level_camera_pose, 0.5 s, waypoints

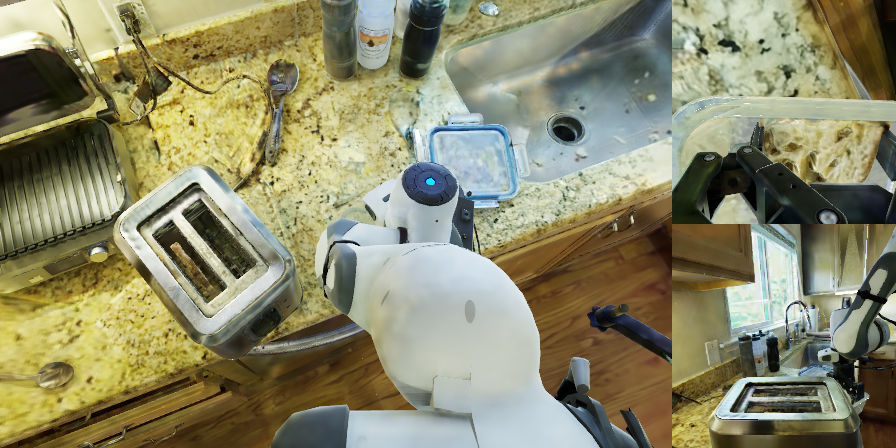R 116 874 276, 0 100 0, -16 0 -99, 78. Camera 883, 0 92 38, 100 0 0
R529719319500600500484500401078

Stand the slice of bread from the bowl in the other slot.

R528711319520598497487500401078
